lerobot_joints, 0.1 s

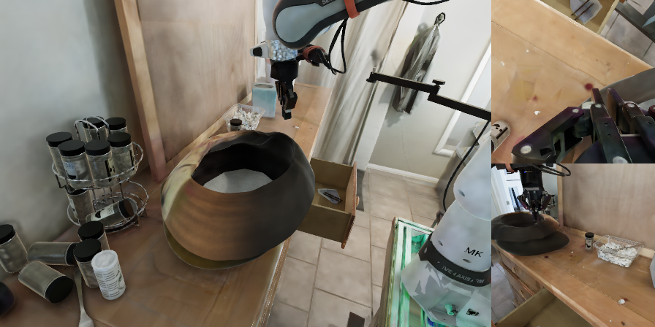R joints -29 -4 17 -120 -11 111 -46, 484 -152 487, -13 -18 -97, -63 77 -6, 12. Camera 240 594 789, 37 -76 -53, -88 -48 6
{"j1.pos": -29.1, "j2.pos": -3.8, "j3.pos": 16.6, "j4.pos": -120.4, "j5.pos": -11.3, "j6.pos": 111.1, "j7.pos": -46.0, "grip.pos": 14}

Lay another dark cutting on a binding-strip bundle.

{"j1.pos": -24.4, "j2.pos": -10.5, "j3.pos": 21.2, "j4.pos": -125.5, "j5.pos": -6.5, "j6.pos": 108.7, "j7.pos": -48.0, "grip.pos": 14}
